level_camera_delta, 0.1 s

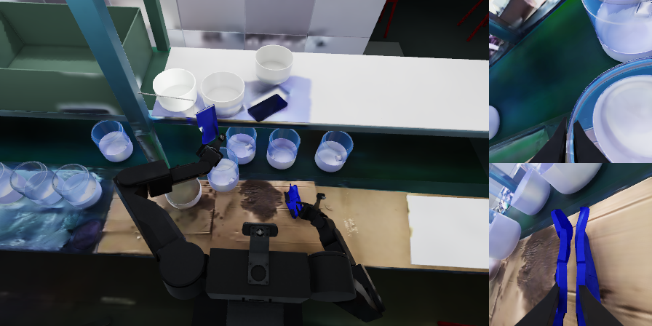R 266 1192 523, -51 44 73, 74 67 11, 14. L -142 1047 707, -12 76 64, 80 45 -38, 6. Camera 1254, 1 85 53, 100 -2 0

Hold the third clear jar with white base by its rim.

R527504511502504500486 L469482527504492499494
